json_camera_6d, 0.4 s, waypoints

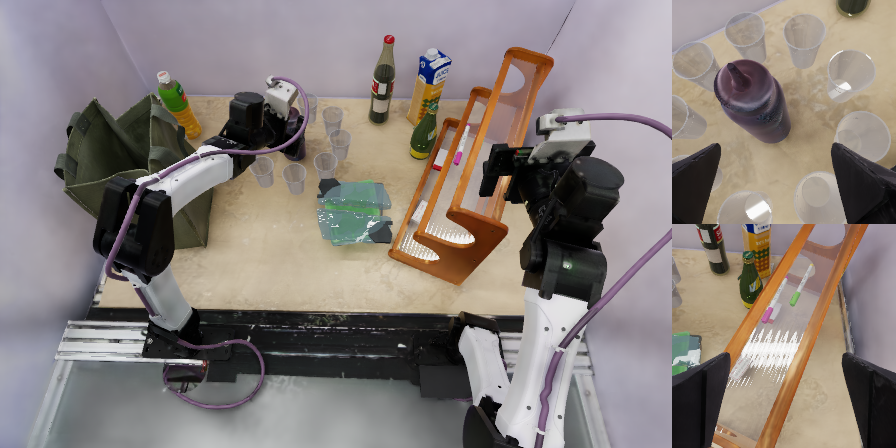R 311 -105 643, 5 -75 66, 100 -2 -9, 90. L -125 -235 933, 40 -50 77, 87 46 -16, 90. Camera 890, 0 -46 -89
{"right": {"position": [0.311, -0.105, 0.643], "rotation": [-0.084, -0.662, -0.745, 0.995, -0.019, -0.095], "gripper": 0.090}, "left": {"position": [-0.125, -0.235, 0.933], "rotation": [0.276, -0.731, -0.624, 0.872, 0.463, -0.156], "gripper": 0.090}}

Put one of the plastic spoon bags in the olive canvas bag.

{"right": {"position": [0.311, -0.105, 0.643], "rotation": [-0.084, -0.661, -0.746, 0.995, -0.020, -0.095], "gripper": 0.090}, "left": {"position": [0.001, -0.185, 0.898], "rotation": [0.599, -0.567, -0.565, 0.480, 0.819, -0.313], "gripper": 0.090}}
